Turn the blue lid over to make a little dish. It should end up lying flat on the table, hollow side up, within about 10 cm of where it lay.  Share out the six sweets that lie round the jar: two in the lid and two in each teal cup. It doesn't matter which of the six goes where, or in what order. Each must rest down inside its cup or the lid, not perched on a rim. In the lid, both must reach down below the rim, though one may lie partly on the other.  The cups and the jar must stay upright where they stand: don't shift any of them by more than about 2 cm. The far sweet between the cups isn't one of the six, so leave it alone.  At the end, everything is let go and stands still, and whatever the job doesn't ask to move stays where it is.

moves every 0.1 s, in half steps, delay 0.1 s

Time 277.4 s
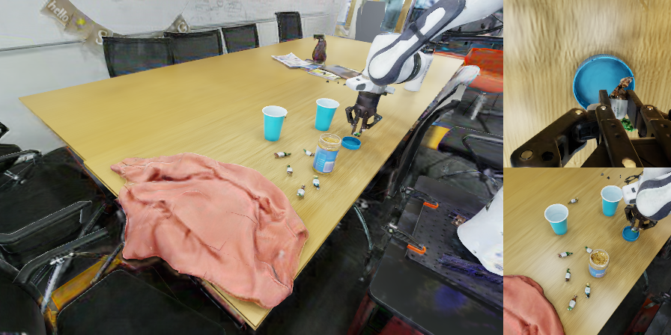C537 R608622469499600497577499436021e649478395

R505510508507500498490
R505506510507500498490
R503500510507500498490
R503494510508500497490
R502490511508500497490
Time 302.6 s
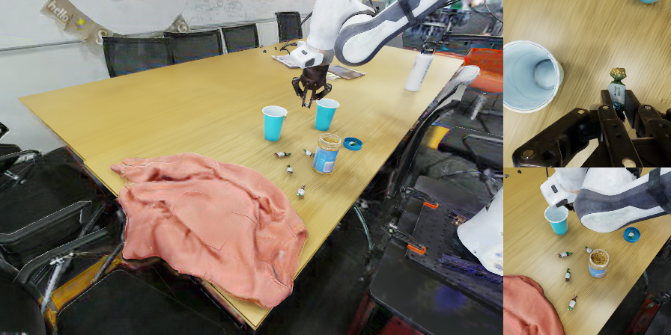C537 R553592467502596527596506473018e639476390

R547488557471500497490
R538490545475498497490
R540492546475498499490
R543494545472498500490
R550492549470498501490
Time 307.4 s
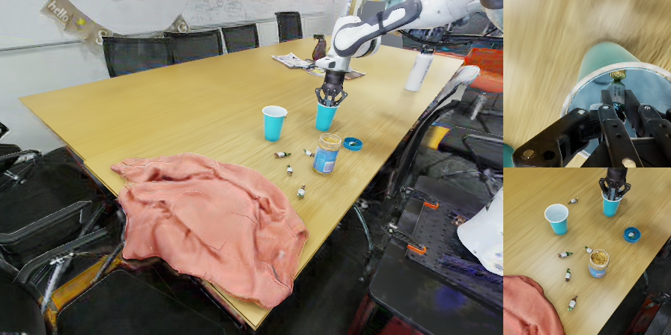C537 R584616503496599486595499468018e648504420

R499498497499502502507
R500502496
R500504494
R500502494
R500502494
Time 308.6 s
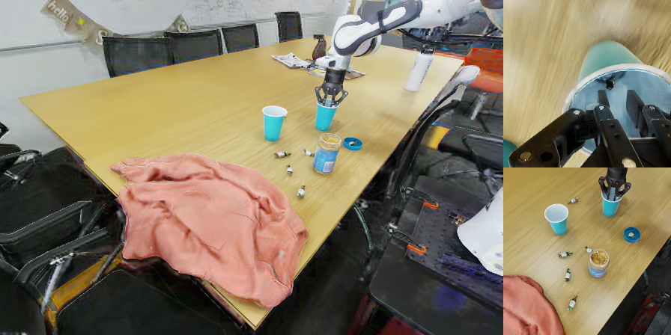C537 R584614503495599485594500467024e648503420

R483386483512496496500
R466398461519496495500
R453422439523496492500
R465450448518500492500
R465470446523500492530
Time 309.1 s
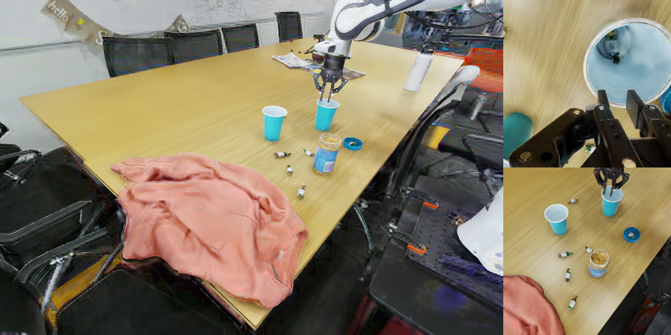C537 R577600498496599491595501469024e648495414

R463480447525500490530
R454484441529500492528
R466482455527498491518
R463482451529498492508
R463482451531498491500
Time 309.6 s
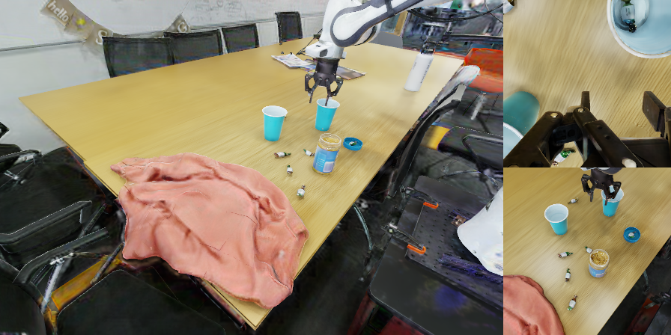C537 R568600486498600499595501470055e644487406

R458484443533498491500
R466482455529498492500
R466484450529498492500
R466484450531498493500
R460486444533498493500
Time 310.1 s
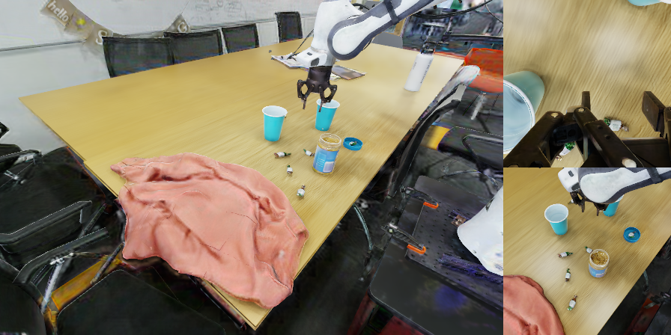C537 R560601474503599510596500472054e640482400

R467486457528498494500
R466486455530498494500
R467486453532498495500
R462490444534496496500
R468486455529496498500
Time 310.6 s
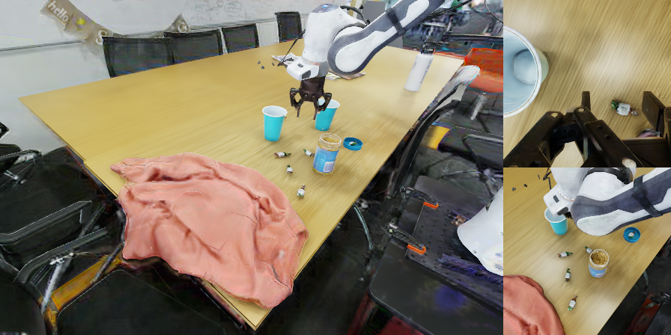C537 R554603462507597521596499473054e635480394

R468486451529496498500
R468486449530496499500
R463490441532496500500
R469488454528496500500
R469490447528496500500
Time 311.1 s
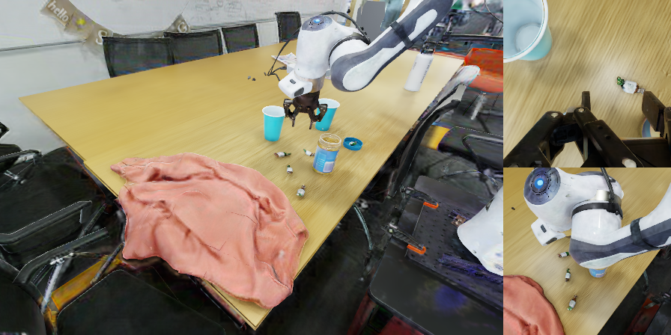C537 R548606449510594533597498474054e631478389

R470490445530496501500
R471492437533496498500
R476488452527496498500
R475488448529496498500
R475490448529496498500e469494458
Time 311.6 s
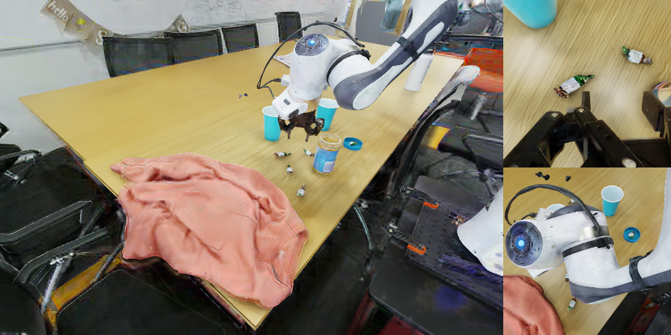C537 R544610435512590543597499476054e626478385

R473494438533496498500e465498458
R476490452529496498500
R472494446528496500500
R472500446528496500500
R471508442530496501500
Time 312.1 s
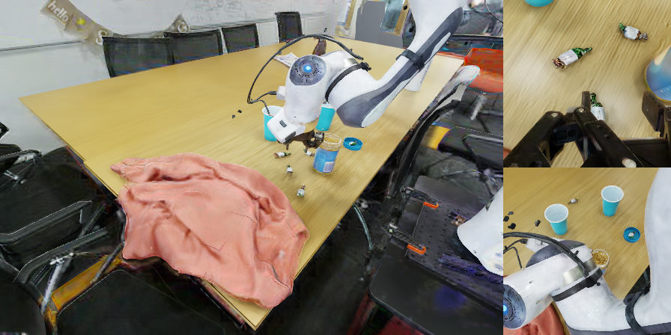C537 R542612422514583554597498477054e620478380

R469508452525496501500
R468516460523496502500
R470520473520496504500
R470522482520496504500
R468522488518496505500
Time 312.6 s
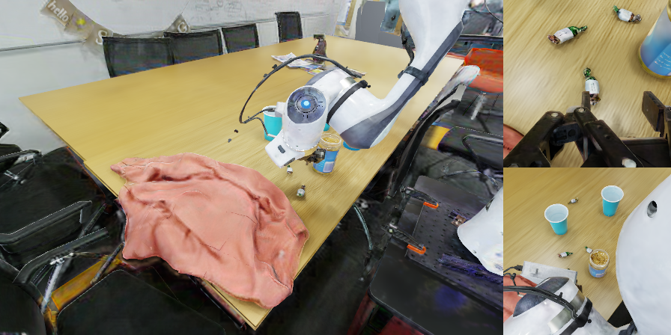C537 R541616411516577562598497478054e614480377

R465512495515496506500
R464510505512496507500
R464506514510496506500
R465506519510496508500
R467506519508496507500
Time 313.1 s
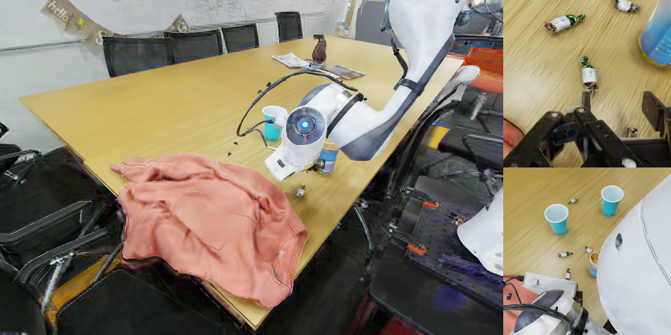C537 R542621409517574565598496479054e610483378

R467508519508496507500
R466508517508496507500
R464504514507496509500
R463500512507496509500
R462496509507496509500
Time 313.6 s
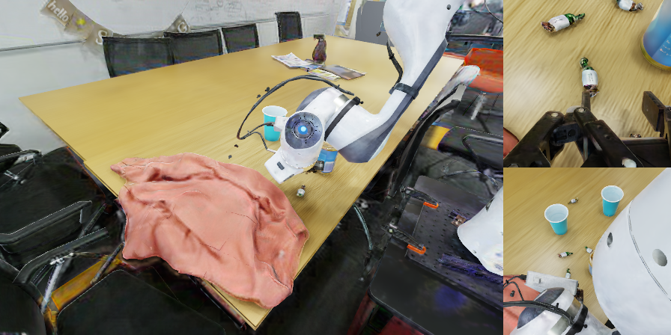C537 R542623411518574565598496479054e609485380

R463492507507496509500
R463492507507496509500
R463490507507496509500
R470494506506496507500
R480496503505498504500
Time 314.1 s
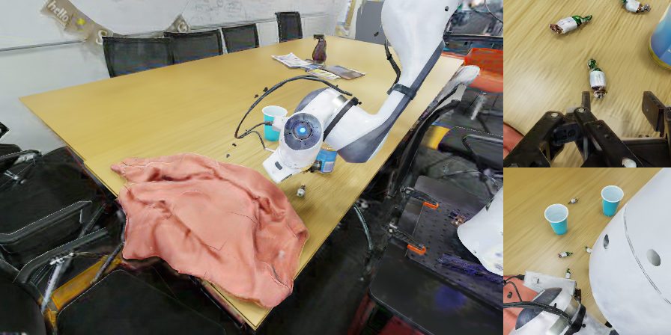C537 R539623411515573566598499480054e609486380

R490500503
hold
hold
R504498501
R504498501
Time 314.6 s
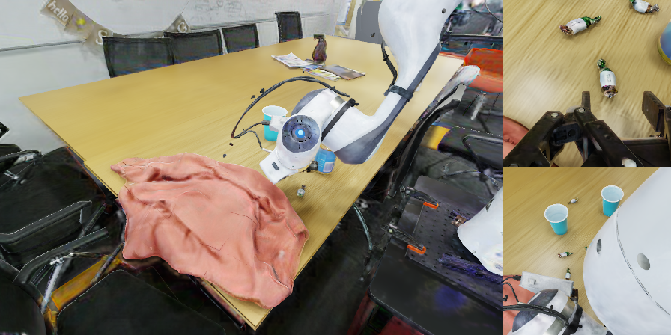C537 R537623412513572568598500480054e607486380

hold
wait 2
R503512510500498500500
R505526521500494500500
R506536528500494500500
R508542529498494499500
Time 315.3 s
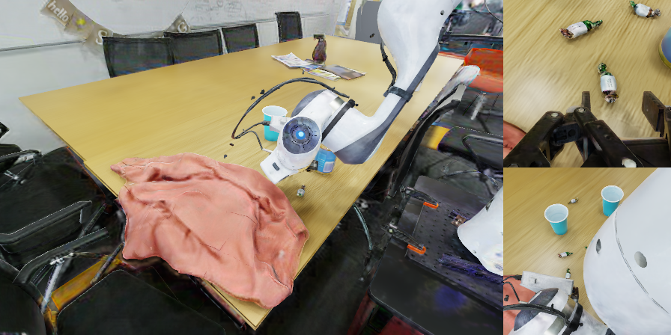C537 R538623414513571569598500482054e607487380

R504542523496494500500
R498532512493494502500
R495528509492496503500
R493524506492496503500
R495524509494496504500
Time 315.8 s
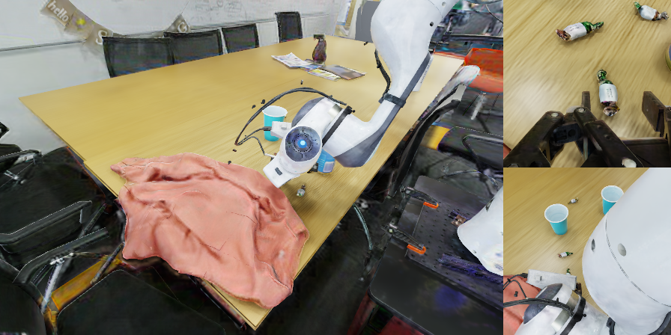C537 R539628418512570571599499484054e606490383

R495524507492496503500
R497526507492496503500
R497524507492496503500
R496522505492498503500
R497520503492498505500
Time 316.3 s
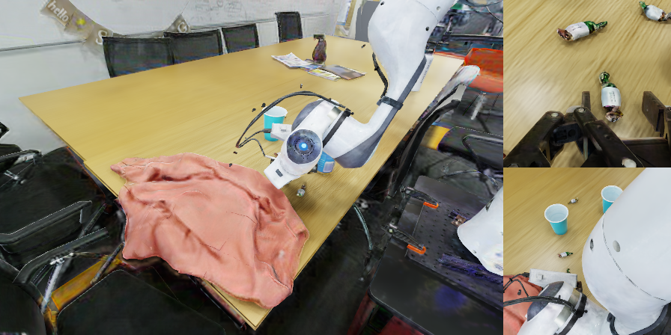C537 R539631420511570571599498486054e605491384

R496516500492498505500
R494514498492498505500
R497512497492500503500
R497510497492500503500
R497510497492500503460
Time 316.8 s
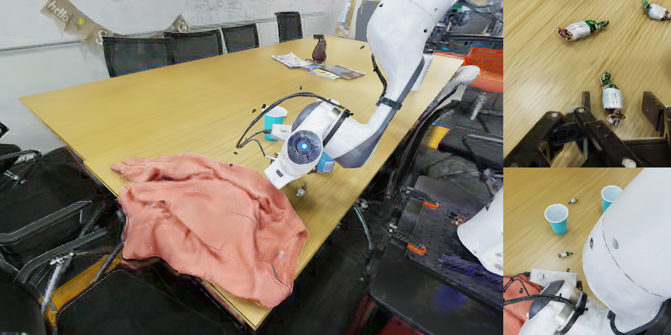C537 R539632421510570571599499487054e605491385

R497510497495500502460
R498506499495500502460
R499504497497500501460
R499502497498498499469
R500504496498498499479
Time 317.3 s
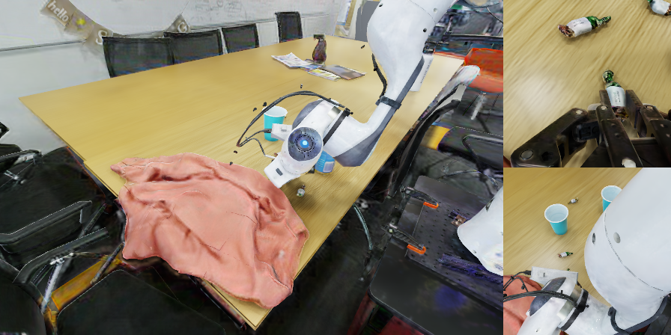C537 R539632421509572569599500486020e605491385

R501504496498498499482
R501504496498498499482
R501504496498498499482
R501504496
R501504496
R501504496
R501504496
R501504496
R501504496
R501504496
R501504496
R501504496
R501504496
R501504496
R501504496
R501504496
R501504496
R501504496
R501504496
R501504496
R501484498
R503464499496500500490
R500430511482502502490
R501398524473504504490
R501366554464508505490
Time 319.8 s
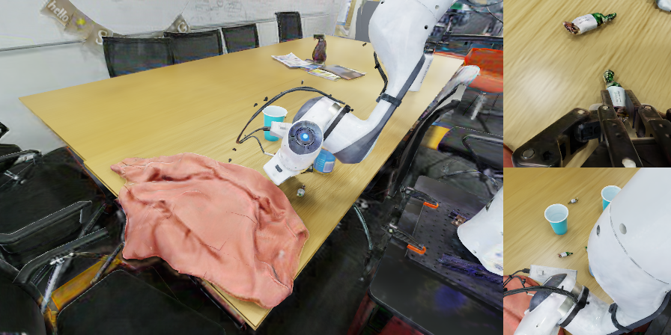C537 R537631421508576565599501487018e608490386

R501346575458510507490
R501350592456510509490
R496362599453510510490
R489384605451508509490
R481402604450508508490
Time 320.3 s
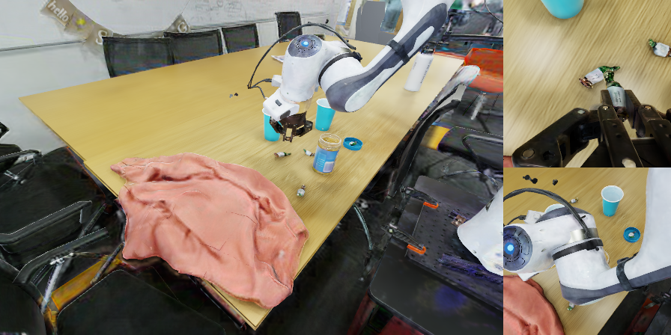C537 R535608438505591540598503480018e624480388

R476426594454506508490
R475446580455504504490
R471462564456504502490
R472480532463502501490
R468484533463502501490
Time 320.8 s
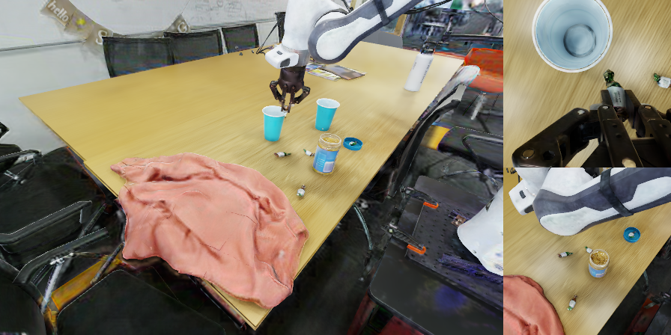C537 R533594459500598519596505474018e629483396

R468484537461502502490
R467478545458502503490
R471480536464500503490
R471492531466500504490
R471504519467500502490
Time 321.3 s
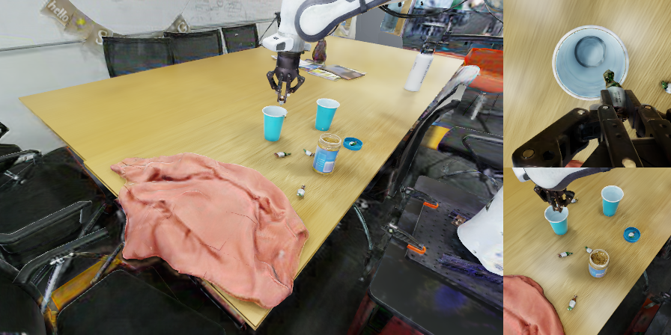C537 R531592472498600503595503470018e628492406

R470508512467500502490
R470506506471498504490
R470502495475496503490e463552518
R471502480480496501490
R475502471486494499490
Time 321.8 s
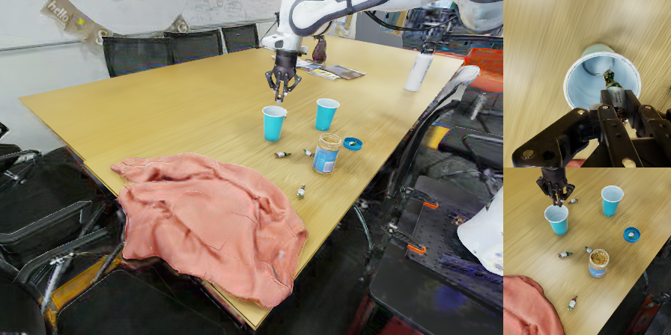C537 R530595480494600492595503468018e626503413

R481502467488494498490
R485504466489494496490
R488504470491494496490
R490504470491494496490
R489500472491494496490
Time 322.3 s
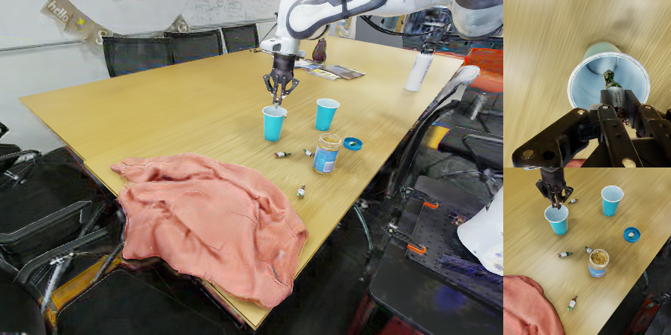C537 R528598479494599490595502468018e624505414

R489494472493496497490
R487490473493496497490
R487488473493496497490
R487488473493496497490
R489488474493496497490
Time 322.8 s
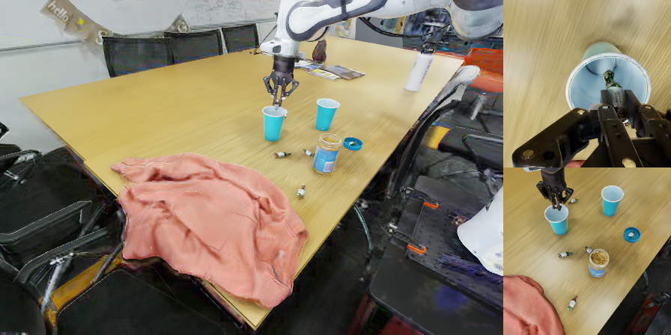C537 R528599479494599490595502468018e624506414

R490490475493496497490
R496490483494496498490
R501494492
R505496498
R507500503
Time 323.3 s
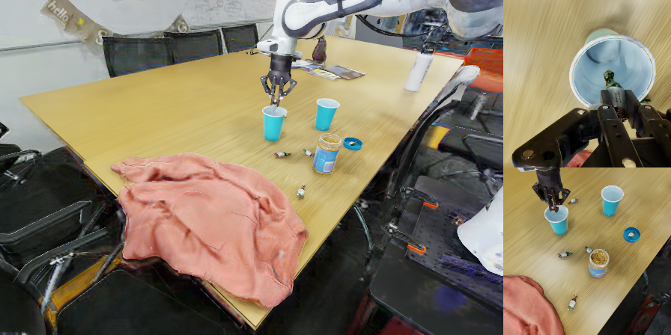C537 R526598476496599486595500470018e621506413

R506500502
hold
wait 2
R500522496
R498544495
R498568495
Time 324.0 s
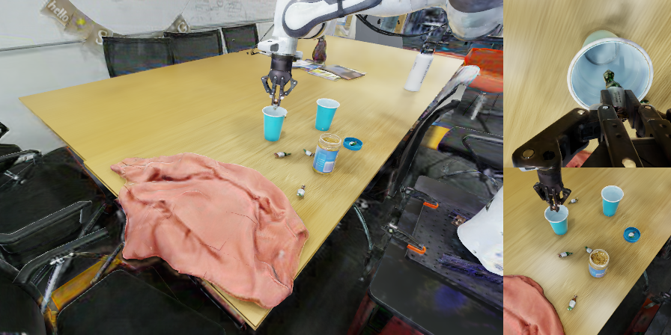C537 R527598476496599486595500470018e621507413

R494586498
R492584503
R490576505506500502490
R489558506508500501490
R490542509510498502490
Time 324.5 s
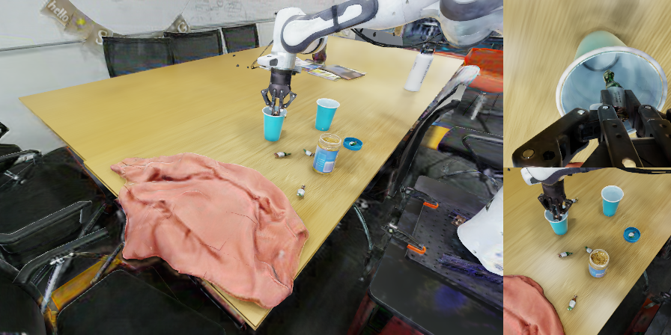C537 R528611474496598483595498469018e621511415

R490528509510498502490
R492520510510498502490
R494516510511498500490
R494514510511498500490
R494514510509498499514
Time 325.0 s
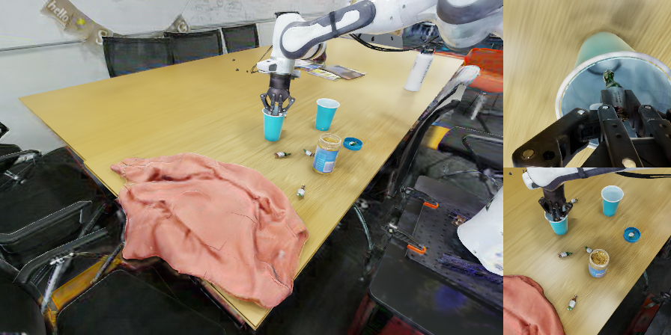C537 R527614474496598483595499469018e620512416

R494512510509498499508
R494512510509498499508
R495512509508500501500
R496510505
R499506502
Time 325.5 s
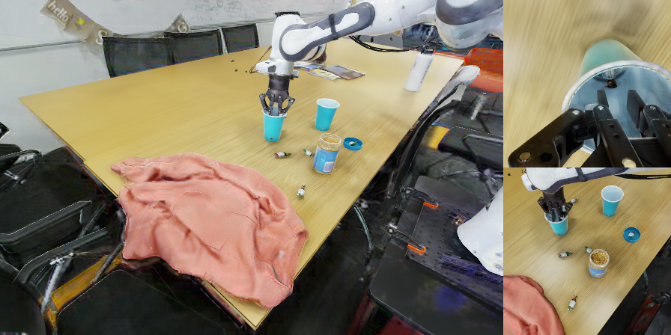C537 R526615475496599486596500471025e620513416

hold
hold
hold
hold
R503480499
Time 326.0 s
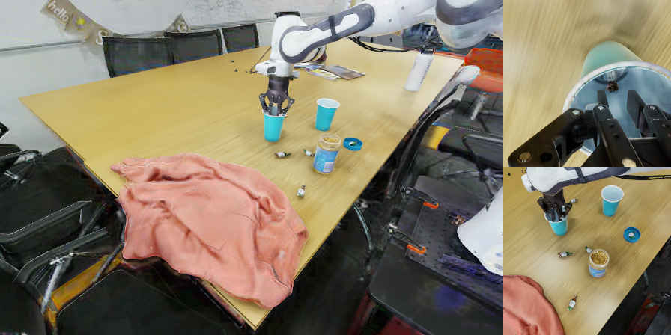C537 R526615476495599487595500470025e620512416

R504460501
R505428498
R507396494501500498500
R513402462508502495500
R519420428513502490500
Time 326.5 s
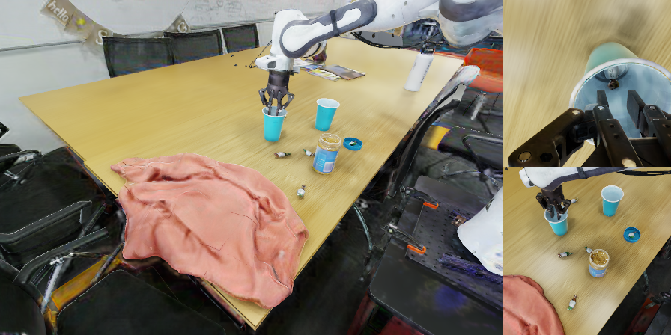C537 R525609477495599490595502469025e620509414

R526444401516502487500
R528466389520502486529
R533478388524502488529
R536482390526504489526
R538484390527504487516
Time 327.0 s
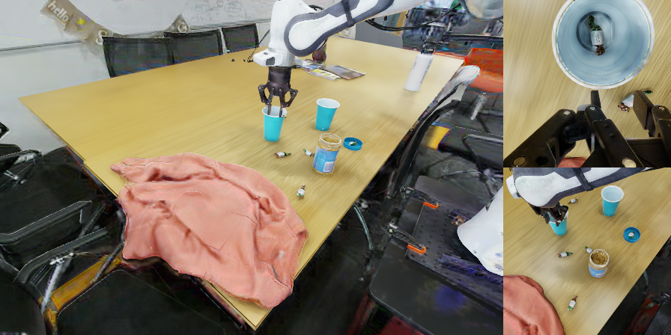C537 R526602461500600500595500468043e622495405

R539482395528504487507
R535482398528504487500
R534482402530504488500
R534484406530504488500
R534484408530504490500
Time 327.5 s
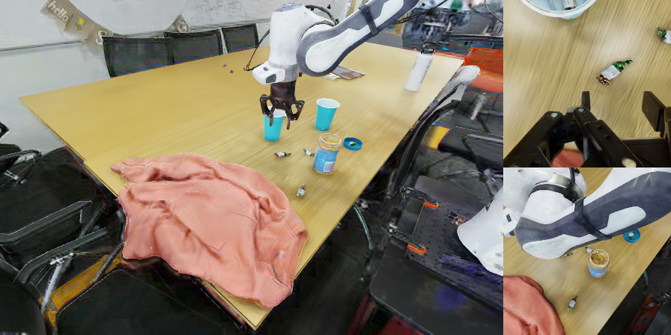C537 R529603441508598515594498466054e623485394

R526482439522504493500
R525484441522504493500
R523486440524504492500
R524490428527504491500
R523494412528504489500
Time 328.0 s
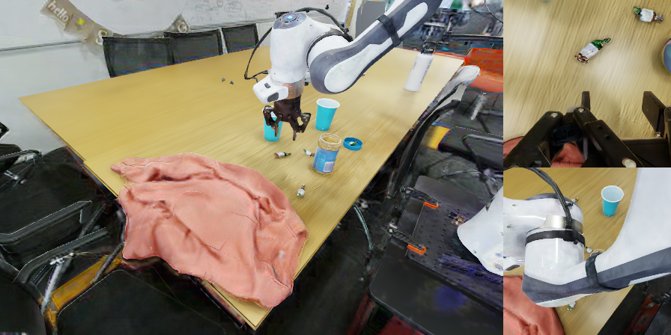C537 R532604427513595528593498463054e622479384

R525492409528504487500
R528490412530506488500
R528490417530506488500
R527492420531506486500
R526494422531506486500
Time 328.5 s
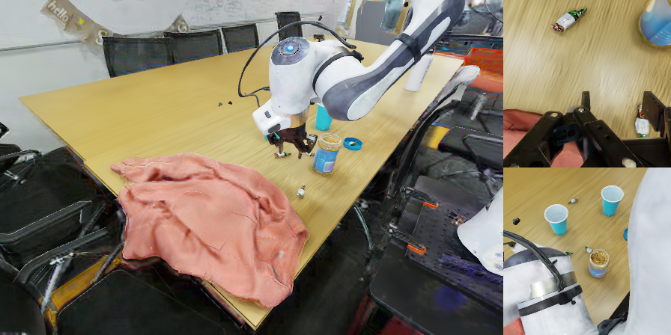C537 R535608408519589542592499461054e618478376

R524502421531506486500e465506457
R522512423530506488500e457514462
R517520427528504487500
R513516451521504489500
R510526474518504492500
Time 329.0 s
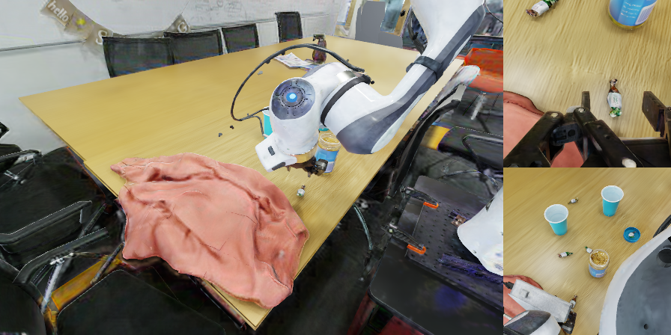C537 R540611391525580555591500459054e612479369

R507530494516504493500
R505534504516506493500
R503532503514506492500
R497522501511504494500
R492516503508502495500
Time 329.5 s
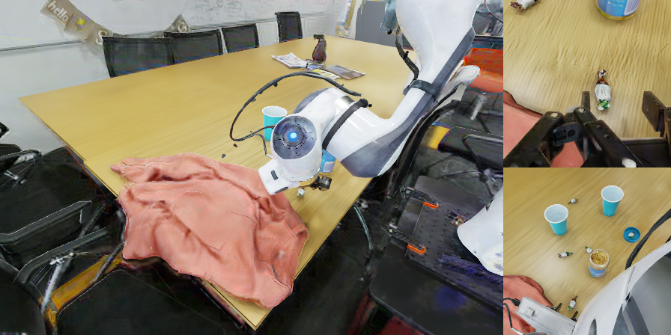C537 R543618388528575560591500458054e607483369

R488508508508502495500
R489506513508502497500
R490506513506502496500
R491508512506502496500
R491508512505502498500
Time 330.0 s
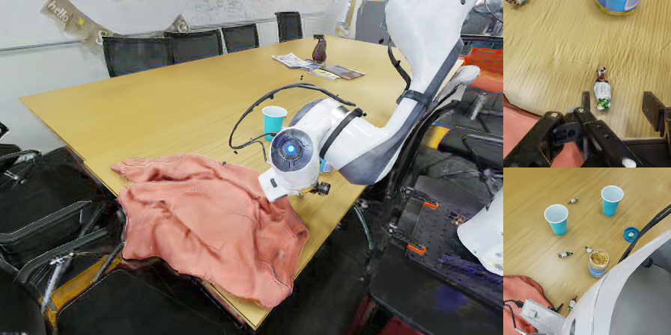C537 R544622388529574561591500458054e604485370

R488504508
R487498506
R486494503
R484492502
R484492502
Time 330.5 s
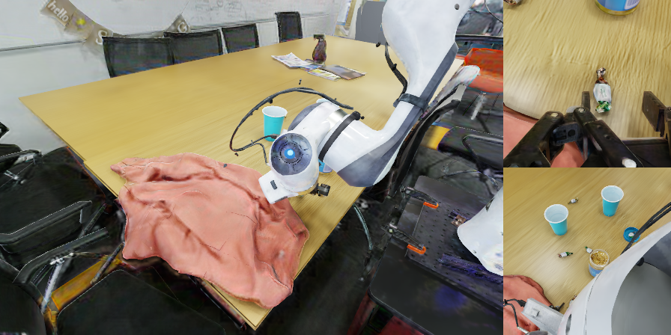C537 R544624389529573562591500458054e603486371

R486492503
R489494502
R495496502
hold
hold
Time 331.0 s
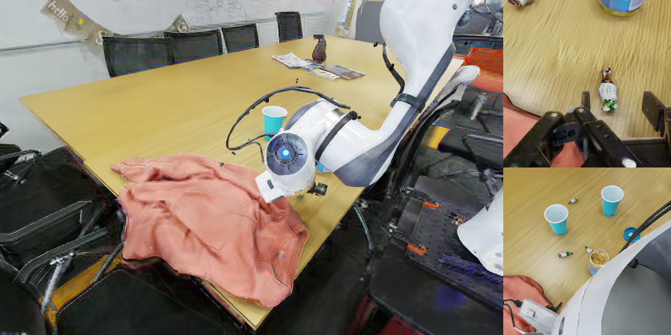C537 R542623389529572563590500457054e602487370

hold
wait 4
R503514508
R506528513
R509538516
R507534509
